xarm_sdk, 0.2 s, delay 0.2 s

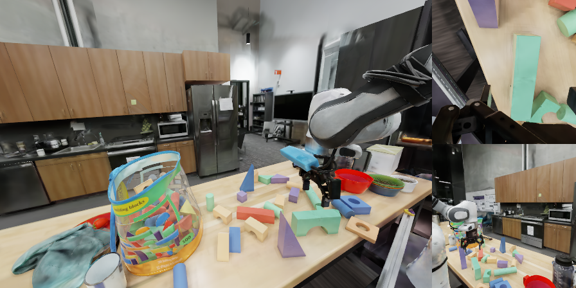R 279 66 147, 0 2 -100, 84 -54 -1, 88. Camera 113 560 475, 80 -54 -27, -57 -82 -7
arm.set_servo_cartesian([278.5, 65.7, 147.1, -179.5, -1.0, 57.2])
arm.set_gripper_position(850)

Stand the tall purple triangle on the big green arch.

arm.set_servo_cartesian([282.4, 133.0, 191.9, -180.3, -0.1, 56.8])
